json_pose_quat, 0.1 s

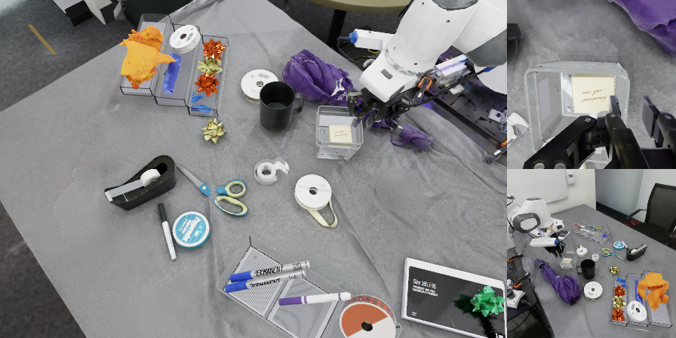R 400 -134 95, 7 -10 -99, -68 72 -12, 27. Camera 902 52 777, -31 -34 -89, -74 67 0
{"arm": {"position": [0.400, -0.134, 0.095], "rotation": [0.013, -0.368, 0.928, -0.058], "gripper": 0.027}}

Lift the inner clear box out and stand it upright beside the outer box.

{"arm": {"position": [0.408, -0.131, 0.090], "rotation": [0.023, -0.366, 0.929, -0.059], "gripper": 0.026}}
